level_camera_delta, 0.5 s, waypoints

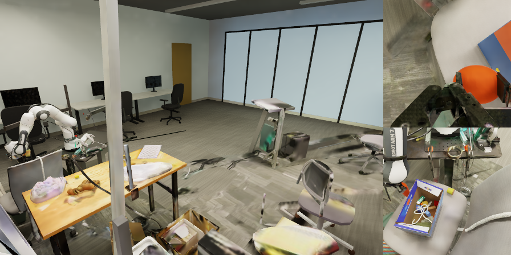R -1779 1191 1993, 22 95 21, 56 6 -83, 45. Camera 1003, 0 34 94, 100 0 0

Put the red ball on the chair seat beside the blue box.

R496603490505522497460
